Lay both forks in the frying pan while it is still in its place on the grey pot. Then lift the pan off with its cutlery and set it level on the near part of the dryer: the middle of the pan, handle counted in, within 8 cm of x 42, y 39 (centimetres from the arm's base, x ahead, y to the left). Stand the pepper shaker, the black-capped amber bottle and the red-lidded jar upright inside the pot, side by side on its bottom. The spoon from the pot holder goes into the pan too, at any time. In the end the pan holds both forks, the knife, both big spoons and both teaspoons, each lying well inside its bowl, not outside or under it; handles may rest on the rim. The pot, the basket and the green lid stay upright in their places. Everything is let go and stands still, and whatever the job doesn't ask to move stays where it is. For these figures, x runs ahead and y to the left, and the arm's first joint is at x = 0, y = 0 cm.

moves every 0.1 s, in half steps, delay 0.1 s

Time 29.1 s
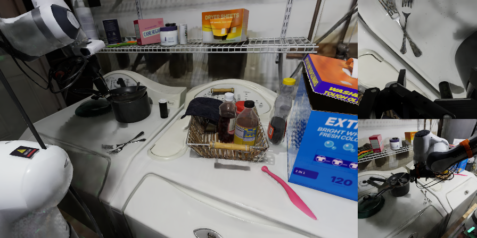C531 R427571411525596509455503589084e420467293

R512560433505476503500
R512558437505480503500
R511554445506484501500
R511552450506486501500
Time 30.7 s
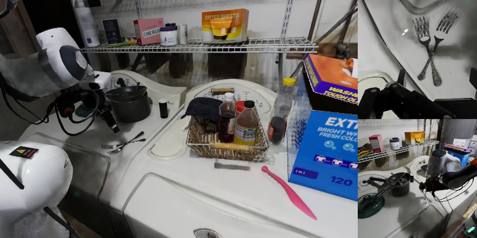C531 R430592394520597512442501581084e421467285

R510506489506496496500
R510506489505496498500
R510506489505498498500
R508504488505498498500
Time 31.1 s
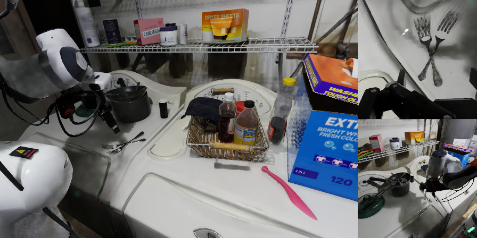C531 R431593394520597513441501581084e421468284

R504502491
R503500495
hold
hold
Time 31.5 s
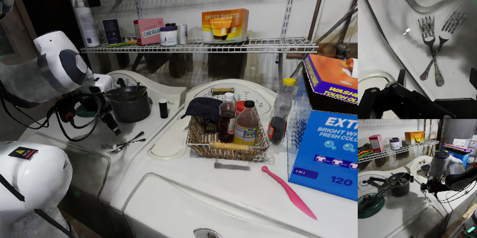C531 R431593393521597515440500580084e421468283

hold
hold
hold
hold
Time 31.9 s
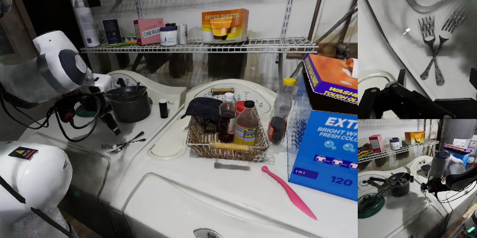C531 R431593392521597516440500580084e421468282

hold
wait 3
R504516511500500500460
R509532518500502500460
R520556527500502500460
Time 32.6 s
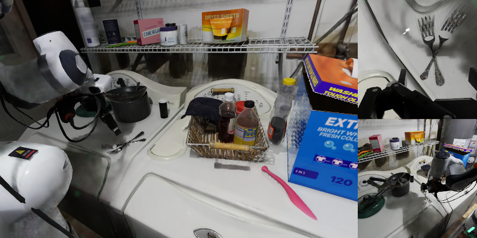C531 R432593393521596516441499580077e421468284

R524570534497504501460
R525574536497504501467
R516554532496502500477
R509548527496502500487
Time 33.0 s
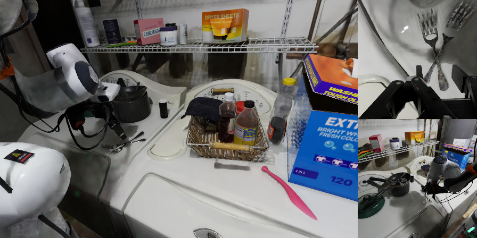C531 R435602396521596516442499581038e421467294

R504540524
R501538521
R500534518
R499528515
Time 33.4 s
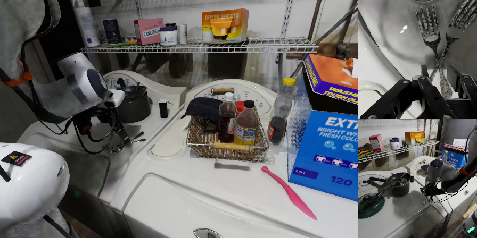C531 R437609398521597515442500582029e423467305

R498522513
R498518513
R498516513
R501516512
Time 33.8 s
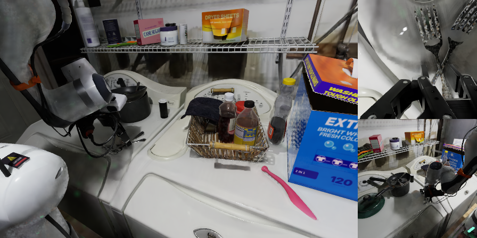C531 R437612398521597514443500582029e424467309

R501516512
R499510511
R497506510
R495506506
